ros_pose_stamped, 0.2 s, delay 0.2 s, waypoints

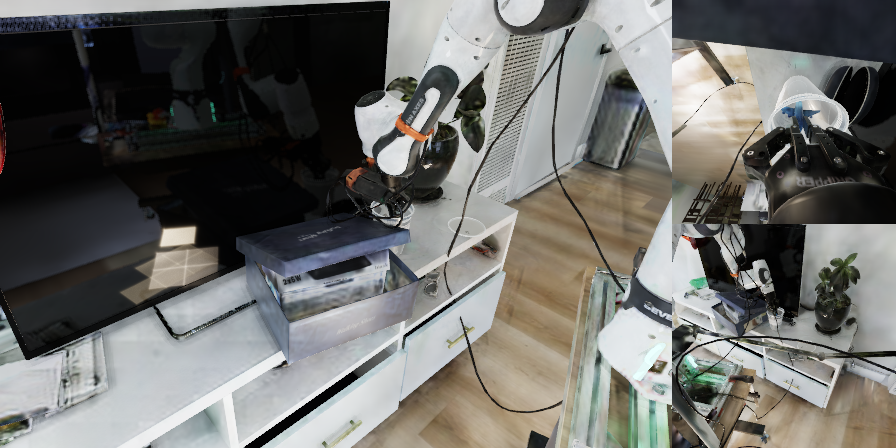R 554 -285 117, -14 -29 -95, 94 -34 -3, 16. Camera 179 699 707, 42 -75 -52, -86 -51 3
pose: {position: {x: 0.5540, y: -0.2846, z: 0.1166}, orientation: {x: 0.807, y: 0.568, z: -0.142, w: 0.080}}
gripper: {position: 0.0155}

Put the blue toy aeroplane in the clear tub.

pose: {position: {x: 0.5616, y: -0.2862, z: 0.0996}, orientation: {x: 0.816, y: 0.554, z: -0.136, w: 0.093}}
gripper: {position: 0.0000}
